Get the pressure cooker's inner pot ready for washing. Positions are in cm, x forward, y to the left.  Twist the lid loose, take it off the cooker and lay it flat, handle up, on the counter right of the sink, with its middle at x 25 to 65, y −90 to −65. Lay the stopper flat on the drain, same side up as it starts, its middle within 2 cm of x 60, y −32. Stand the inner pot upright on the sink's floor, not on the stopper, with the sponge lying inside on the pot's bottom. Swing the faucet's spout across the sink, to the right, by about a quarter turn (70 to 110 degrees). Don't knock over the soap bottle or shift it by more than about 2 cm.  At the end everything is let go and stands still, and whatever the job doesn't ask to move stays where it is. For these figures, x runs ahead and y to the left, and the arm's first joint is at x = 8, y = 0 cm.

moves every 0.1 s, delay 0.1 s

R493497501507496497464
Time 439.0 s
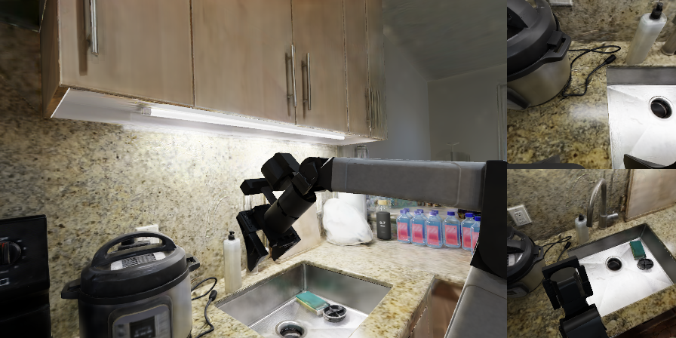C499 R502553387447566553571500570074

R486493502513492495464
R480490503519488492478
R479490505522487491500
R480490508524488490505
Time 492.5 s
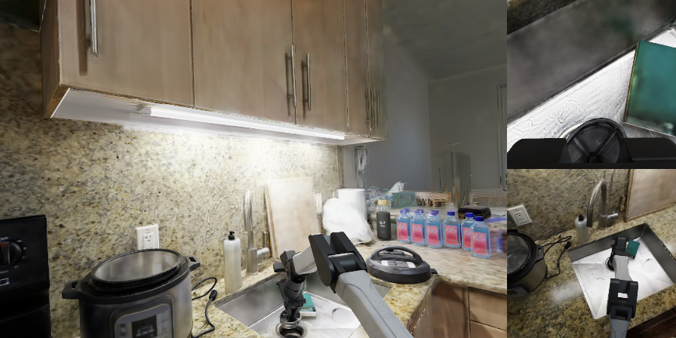C499 R527637477487579560598500521012

R496495503505499501490
R496492504505499501490
R497494502505499501490
R497496501505499501490
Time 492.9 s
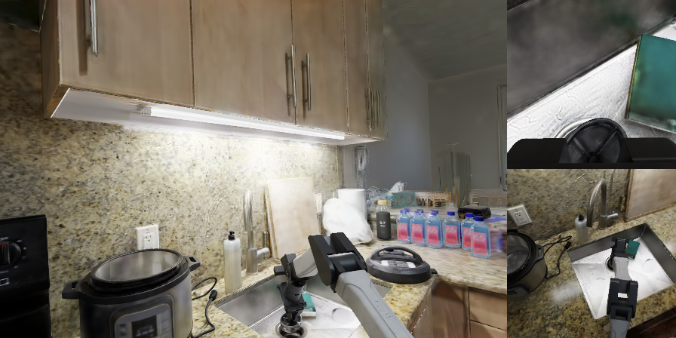C499 R527639476487579560598500521012

R497498500505499501490
R497497500504499501490
R497497500503499500490
R497497500
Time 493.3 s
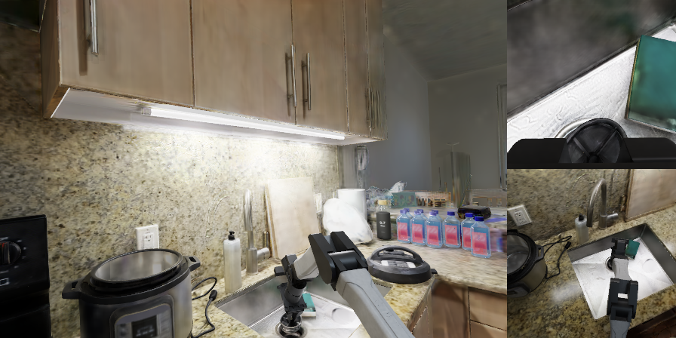C499 R527640476486577562598500521012

R497497500
R497497500
R497497500
R497497500
R497497500
R498492498502499500520
R498487495502499500520
R499463495502499500519
R499435498
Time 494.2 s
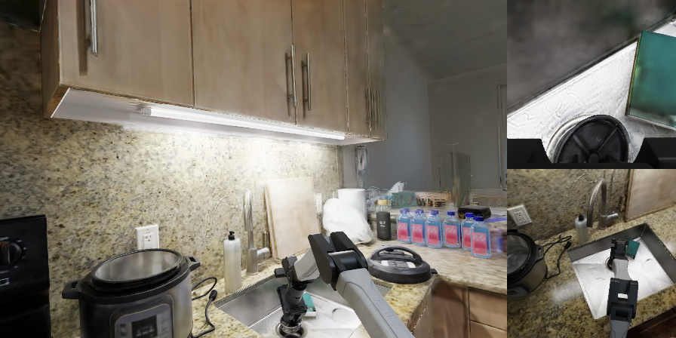C499 R528641475486578561598500521032

R499411500503499501500
R498418503504499501500
R498412505505499501500
R499435502503499501500
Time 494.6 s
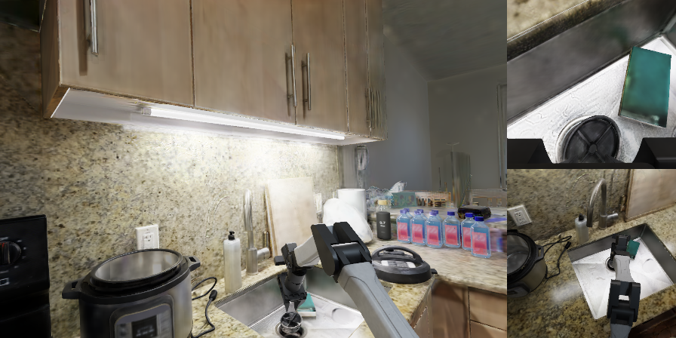C499 R528626475486577562598500522031

R501456496
R501470494
R501477494
R500475497
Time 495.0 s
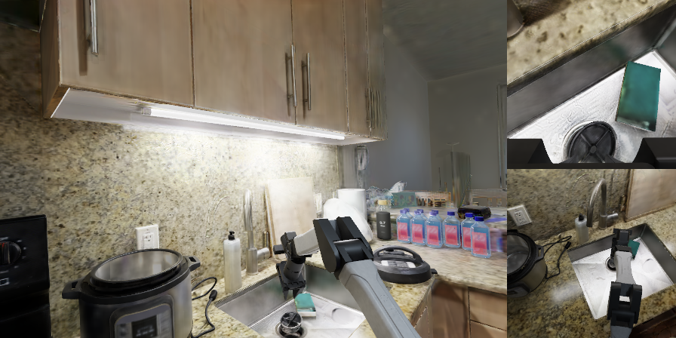C499 R527619476486577562598501522031

R500473499
R500473501504499500500
R499474504505499500500
R499483504504500500500
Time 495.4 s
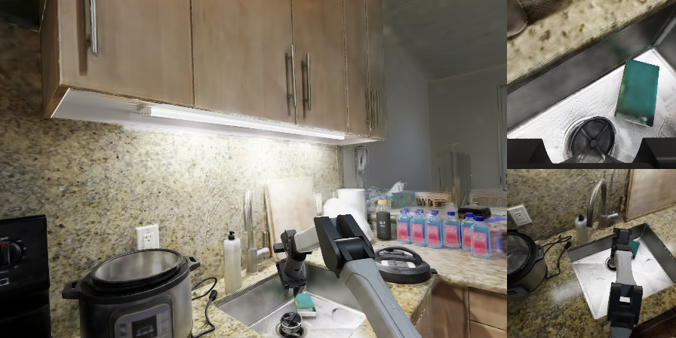C499 R527614475485577562597500523031

R500497501
R500507500
R501509500
R501509499
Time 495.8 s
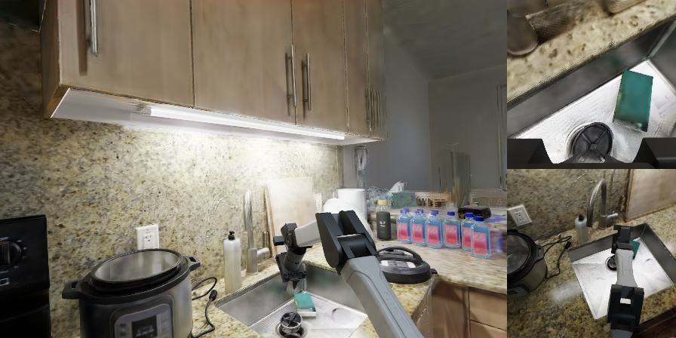C499 R527611475485575564597500523031

R501509499
R501509499
R501508500
R500508500
R500508500
R500508499
R500508499
R500508499
R500508499
R500507499
R500505499
R500503500
hold
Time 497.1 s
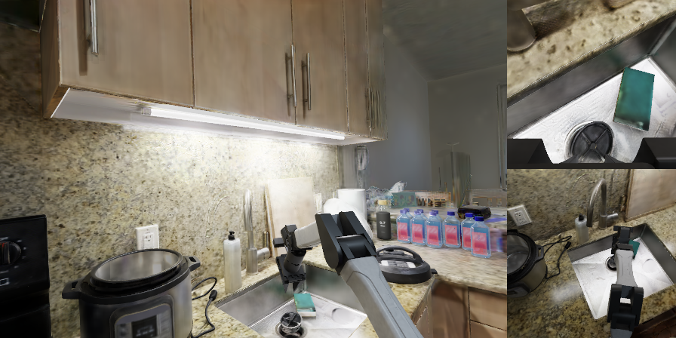C499 R527612475485576563597500523031

hold
hold
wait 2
R497481485501497501500
R494463470503493502500
